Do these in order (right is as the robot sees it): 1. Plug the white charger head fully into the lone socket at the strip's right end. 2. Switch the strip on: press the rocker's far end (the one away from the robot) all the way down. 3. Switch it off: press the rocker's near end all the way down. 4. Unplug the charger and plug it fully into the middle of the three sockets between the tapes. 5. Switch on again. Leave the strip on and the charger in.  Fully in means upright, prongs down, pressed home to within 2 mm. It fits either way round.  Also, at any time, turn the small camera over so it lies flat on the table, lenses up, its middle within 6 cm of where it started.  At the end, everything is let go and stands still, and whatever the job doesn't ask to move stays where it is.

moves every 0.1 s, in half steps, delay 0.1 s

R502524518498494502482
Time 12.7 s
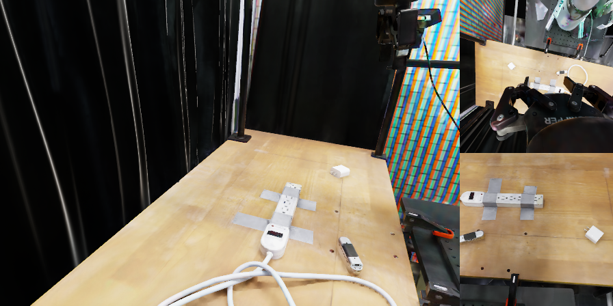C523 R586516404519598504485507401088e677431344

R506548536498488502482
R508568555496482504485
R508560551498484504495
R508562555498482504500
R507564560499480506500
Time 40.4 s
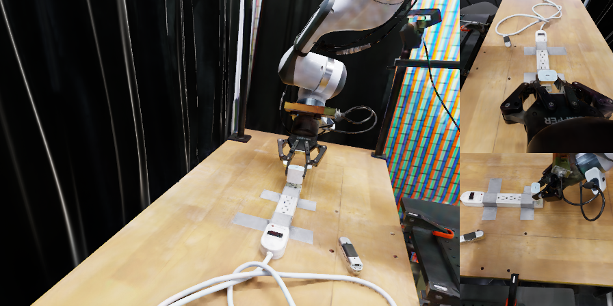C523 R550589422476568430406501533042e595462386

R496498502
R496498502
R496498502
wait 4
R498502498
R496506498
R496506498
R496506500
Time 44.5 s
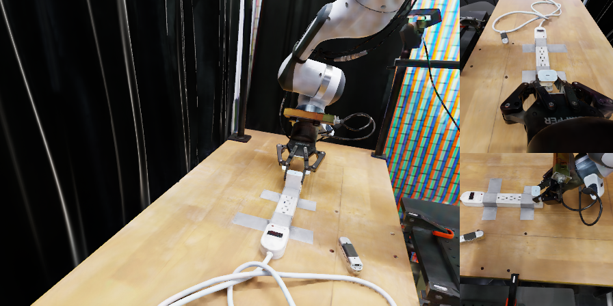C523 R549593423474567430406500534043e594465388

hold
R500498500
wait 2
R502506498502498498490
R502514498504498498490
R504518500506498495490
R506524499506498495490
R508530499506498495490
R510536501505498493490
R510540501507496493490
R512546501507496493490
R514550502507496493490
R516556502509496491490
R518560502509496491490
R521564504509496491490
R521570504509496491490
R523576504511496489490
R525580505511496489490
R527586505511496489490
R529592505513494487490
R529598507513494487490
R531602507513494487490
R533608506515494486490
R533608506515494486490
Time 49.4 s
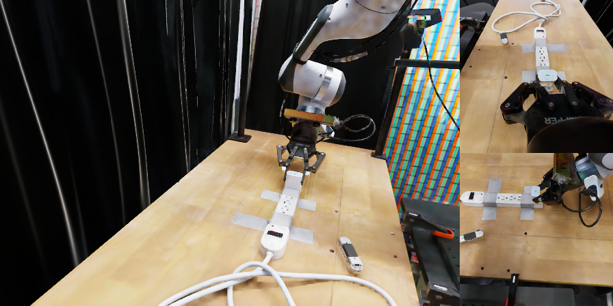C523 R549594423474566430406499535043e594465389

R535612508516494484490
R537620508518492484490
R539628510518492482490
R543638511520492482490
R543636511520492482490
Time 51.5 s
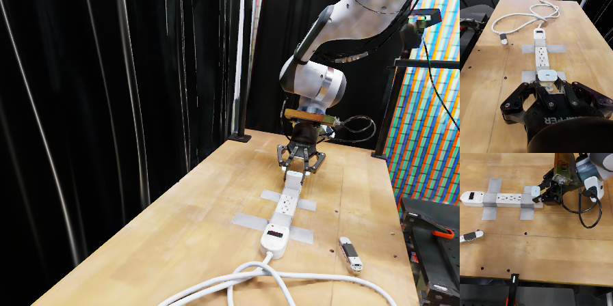C523 R549594423472565429407499536043e595465390

R504496498
R504496498
R504496498
R506506499508496495490
R508516499511492491490
R512524499513492489490
R514532500513492489490
R516542502513494489490
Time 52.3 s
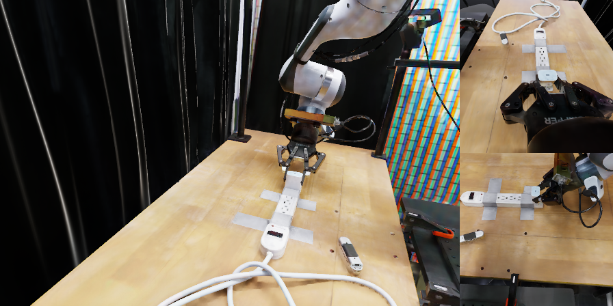C523 R549594423474565429406499534042e596465390

R520550502513496489490
R523560504513496487490
R525568505515494486490
R529576505514494484490
R531586507516494484490
R533594506516494482490
R535602508518494482490
R539612508518494482490
R541620510520494480490
R543630511520492480490
R547638511522492478490
R547638511522492478490
R547638511522492478490
R547638511522492478490
R547638511522492478490
R547638511522492478490
R547638511522492478490
R547638511522492478490
R547638511522492478490
R547638511522492478490
R547638511522492478490
R547638511522492478490
R547638511522492478490
R547638511522492478490
R500500500500500500490
hold
R502498500
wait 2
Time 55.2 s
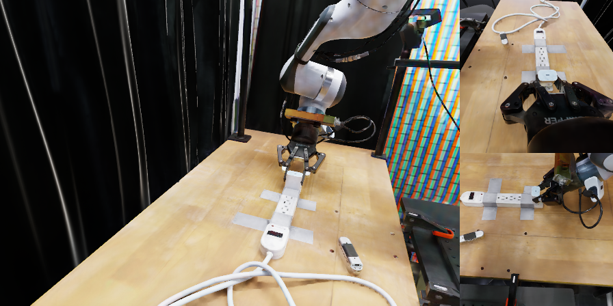C523 R549594423472564429406499535043e596465391

R502500500506496495528
R502502500509496491528
R502502500509496491528
R504498496507496491520
R509496493505496491511
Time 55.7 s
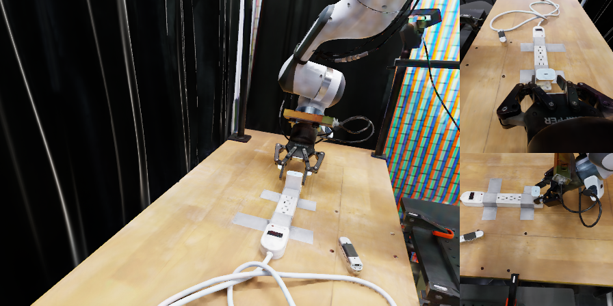C523 R548594424473566430406498534069e596465391

R511494493503496492500
R511492493503498492500
R507492493
R505494493
R505496493
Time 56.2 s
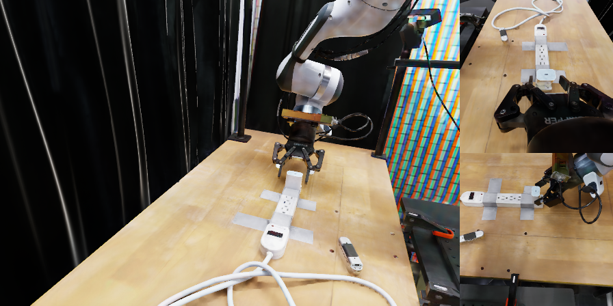C523 R549594423477569431405500533070e596464390

R508500495
R506500497
R504502500
hold
hold
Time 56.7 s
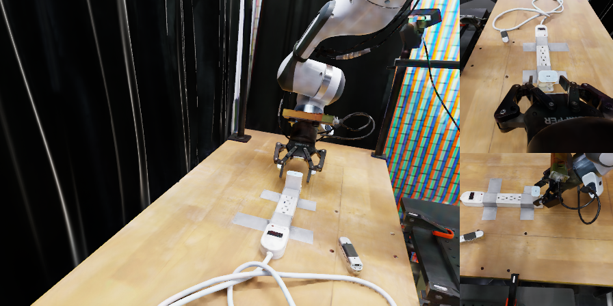C523 R550594422477569431406501533070e597463389

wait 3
R501472512
R506444521
R506424519500496502500
R503414512500494500500
R494430481502478500500
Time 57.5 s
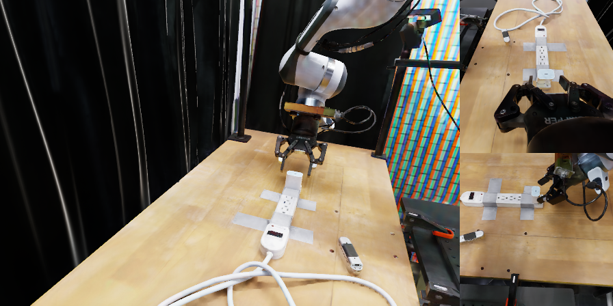C523 R550587426477570433405499532070e598460387

R487450451508464497500
R480472430512454497500
R475486418514448496500
R477494422516446500460
R480498430518446502460
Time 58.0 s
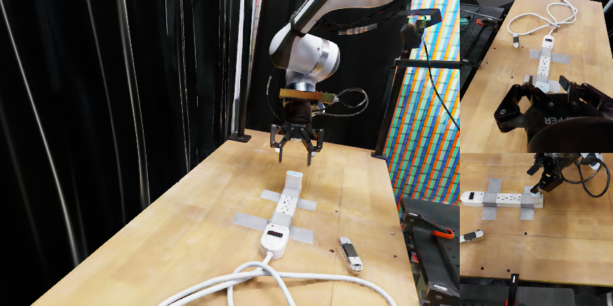C523 R546580416495576435400500507067e599454380

R483500437519446506460
R485498439517446506460
R485498439517444508460
R485500439517444508463
R483506439517444508473
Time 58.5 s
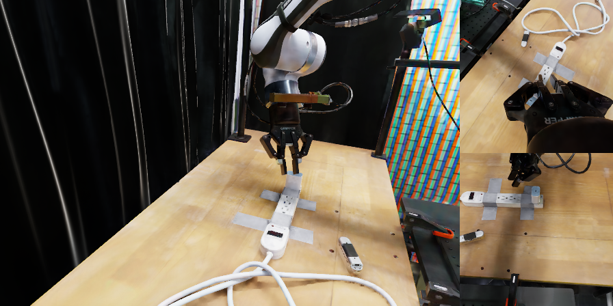C523 R542579405514583447404500474017e598451371

R483508437515444510483
R483512437513444513493
R483516437512444515500
R485518437512444515500
R485520437512444515500
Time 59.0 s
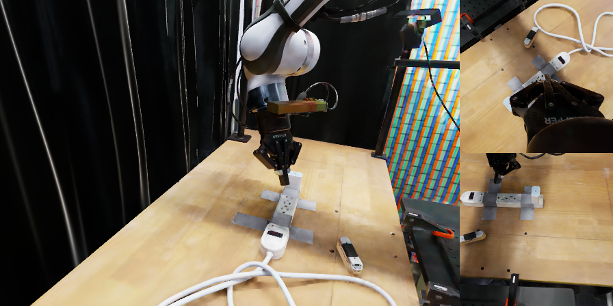C523 R537581393524590463418499443000e598448362

R485522437512444515500
R483522437510444515500
R483524437510444515500
R483524439510444515500
R486526441510444515500
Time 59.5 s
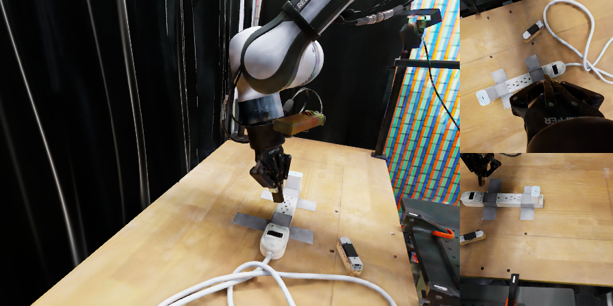C523 R532585381525595480441498419000e599447355

R486524447510446515500
R494518462507458511500
R497520474505470508500
R500524484500478504500
R503520492500484502500
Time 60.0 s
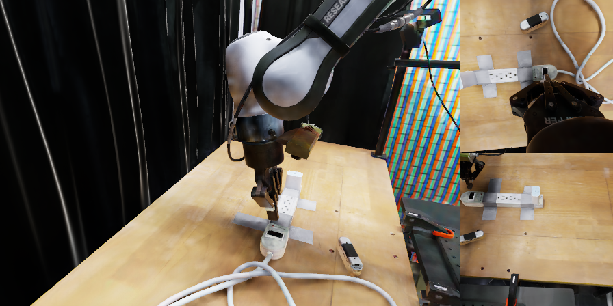C523 R529589373522597491462500407000e600446350

R504526498498490500500
R502528502500492500500
R502532504498494498500
R500532504
R500536504
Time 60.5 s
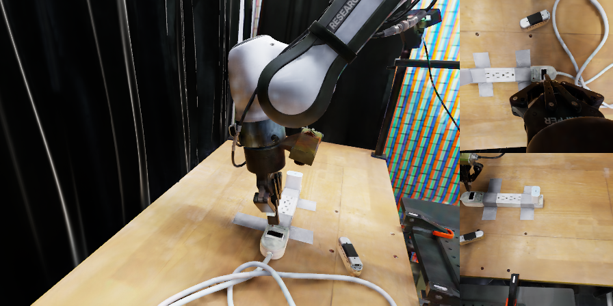C523 R530591372522597492465500406000e599446350

R498538504
R496538504
R496536504
R496530504
R494526503
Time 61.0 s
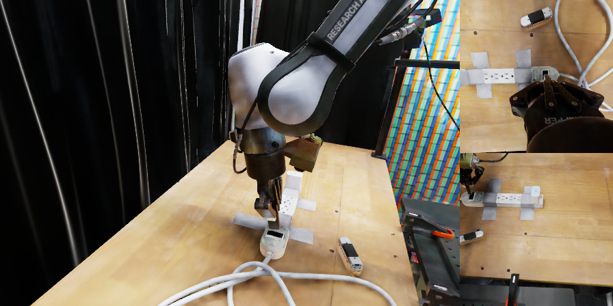C523 R531594372522597493465501406000e598448350

R494522503
R492520503
R492520503
R494520503
R492518503
R492514501
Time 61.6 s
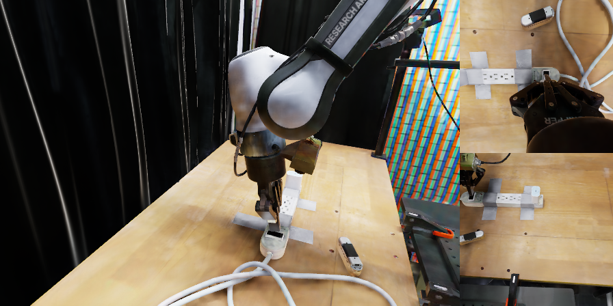C523 R531595373523597492466500406000e597449350

R492508499
R494502497
R496500496
hold
hold
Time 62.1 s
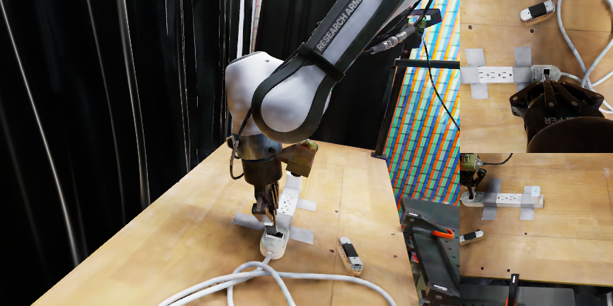C523 R529597373522597491467499406000e596449350

R504498500
R504498500
R504498500
R504498500
R504498500
R504498500
R504498500
R504498500
R504498500
R504498500
R504498500
R504498500
R506500499
R508502499
R510508499
R514512498
R518520498502500498500
R522528498502500496500
R526536497
R532546499501500494500
R536554498503500494500
R540562498503500492500
R546570497503500492500
R550578497503500490500
R550578497503498490500
R550578497503498490500
R540560498503500492500
R528542499501500494500
R518524498502500496500
R508506499502500500500
R508506499
R508506499
R508506499
R508506499
R508506499
R508506499
R508506499
R508506499
R506492499
R504476500
R508468499505500510500
R510458497508500519500
R514456496514500535500
R519456494519500546500
R527462493519500548500
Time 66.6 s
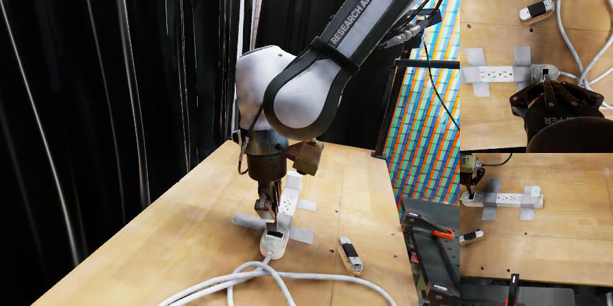C523 R529594372514599494466499406000e600446350

R531466491519500548500
R527480491514502535500
R517494492509502523500
R505502493504502514500
R495506494501504510500
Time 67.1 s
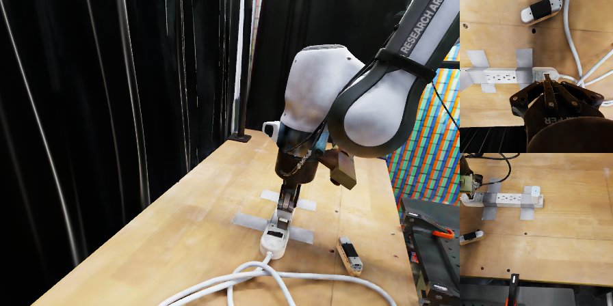C523 R535593371494600503467500405000e608440349

R490510497501502508500
R488510501503502508500
R486512504503500508500
R487514505503500508500
R486514504503500506500
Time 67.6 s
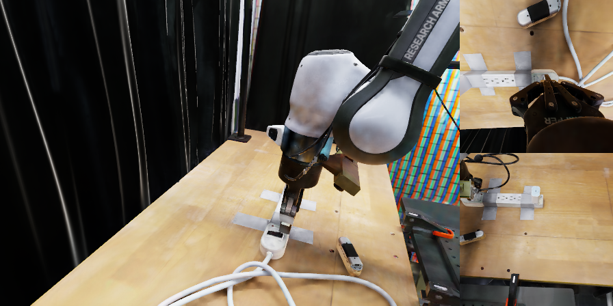C523 R535595370493600502466500406000e607441349

R487514505503498506500
R485510506503498506500
R482506504503498508500
R481504506503498508500
R480502504503498506500
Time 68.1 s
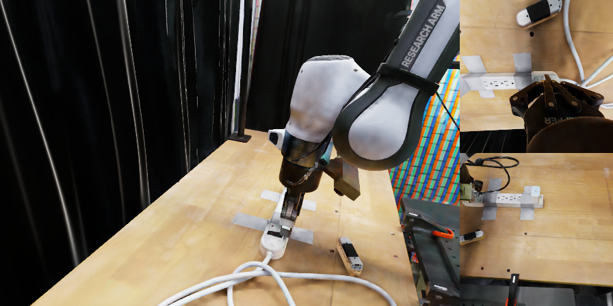C523 R536596371493600502465500406000e606442349

R483502506503498506500
R483502506503498506500
R484502504501498506500
R488502503
R492502503
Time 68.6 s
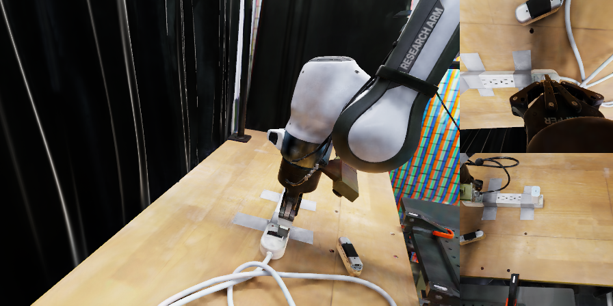C523 R534596371490599503466499406000e605442349

R494502503
R496502500
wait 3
R502502500
R502504500
R506510499502500498500
R508514499
R514520498502500496500
